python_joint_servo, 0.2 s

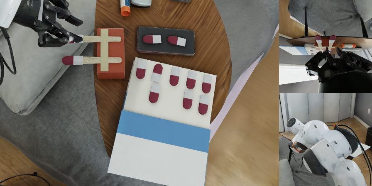R joints 43 20 -67 -114 -24 139 78, 589 -315 78, 9 -63 -77, 99 15 0, 40. Camera 299 -480 629, 27 0 -96, 10 -99 3
arm.servo_j([0.754, 0.354, -1.178, -1.990, -0.417, 2.432, 1.367])
arm.gripper.move(0.040)

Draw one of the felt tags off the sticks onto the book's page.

arm.servo_j([0.738, 0.372, -1.161, -2.009, -0.409, 2.464, 1.378])
